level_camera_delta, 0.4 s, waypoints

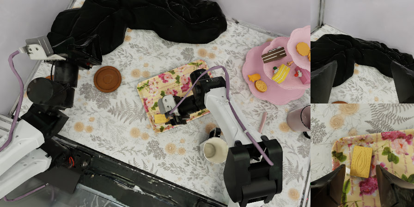R 37 726 106, -81 54 -24, -28 2 96, 49. L -205 507 293, 11 -10 99, 91 -39 -14, 86. Camera 765, 0 98 21, 100 0 0

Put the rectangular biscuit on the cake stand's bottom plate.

R495514500501500500501 L500500500
